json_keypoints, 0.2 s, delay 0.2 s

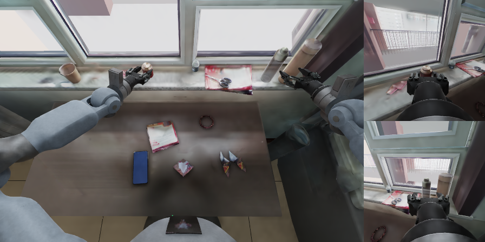R 650 -441 333, 91 17 -38, 18 -98 0, 81. L 735 172 249, 85 -35 -39, -39 -92 0, 50. Camera 150 0 906, 43 1 -91, 0 -100 -1
{"right": {"points": [540.9, -461.5, 379.2, 640.7, -391.6, 333.4, 659.0, -490.8, 333.1]}, "left": {"points": [633.3, 214.5, 295.5, 721.8, 139.7, 248.6, 748.8, 204.2, 248.7]}}

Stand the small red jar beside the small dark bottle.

{"right": {"points": [540.9, -461.2, 379.3, 640.8, -391.9, 333.4, 658.9, -490.0, 333.1]}, "left": {"points": [644.2, 170.4, 293.4, 732.9, 97.9, 247.0, 757.2, 151.7, 246.9]}}
